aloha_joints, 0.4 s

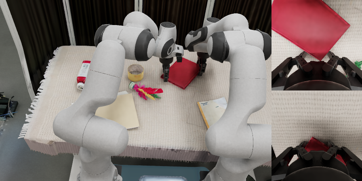R joints 2 48 1 -89 3 138 44, 700 -216 7, 1 5 -100, -100 -1 -1, 85. L joints -16 46 -7 -93 4 139 18, 633 -21 10, -1 -4 -100, -100 -4 1, 85. Camera -516 67 1098, 68 5 -73, 7 -100 0
[-0.285, 0.807, -0.128, -1.623, 0.078, 2.432, 0.314, 1.00, 0.034, 0.846, 0.011, -1.556, 0.061, 2.407, 0.764, 1.00]

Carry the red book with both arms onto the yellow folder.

[-0.280, 0.717, -0.142, -1.639, 0.066, 2.371, 0.316, 1.00, 0.041, 0.750, 0.014, -1.586, 0.056, 2.335, 0.769, 1.00]
